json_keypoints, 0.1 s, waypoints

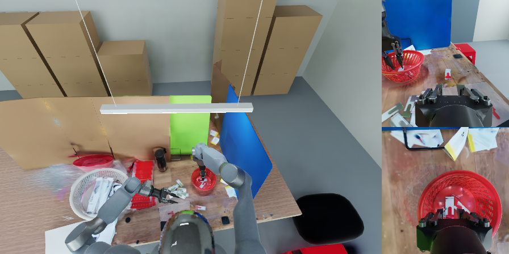R 596 -72 40, -9 -7 -99, -99 -11 9, 31. L 410 93 90, -8 -88 -47, -100 9 0, 33. Camera -73 -11 1296, 68 3 -73, 4 -100 0
{"right": {"points": [606.9, -63.5, 159.2, 621.5, -68.8, 37.5, 571.4, -74.4, 42.3]}, "left": {"points": [419.7, 198.9, 147.0, 384.3, 95.7, 90.5, 436.6, 91.2, 90.3]}}

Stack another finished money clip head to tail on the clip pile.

{"right": {"points": [605.7, -69.1, 151.8, 620.5, -74.4, 30.1, 570.1, -80.2, 34.9]}, "left": {"points": [419.1, 198.4, 147.4, 383.2, 95.1, 91.2, 436.8, 90.6, 91.0]}}
